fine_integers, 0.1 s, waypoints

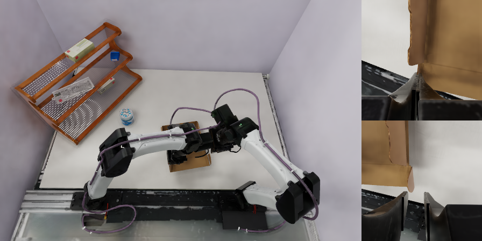R 187 -181 135, 28 18 -94, 20 -97 -12, 24. L 147 5 87, 24 32 -91, 22 -94 -27, 0. Camera -184 1 969, 52 -4 -85, 0 -100 5
18656,-18067,13451,-29430,-2663,-4531,2385,14728,498,8738,-27939,-2641,-3960,45

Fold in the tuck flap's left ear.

18814,-17927,13533,-29427,-2843,-4669,2356,14920,1032,8871,-27408,-2583,-4137,0
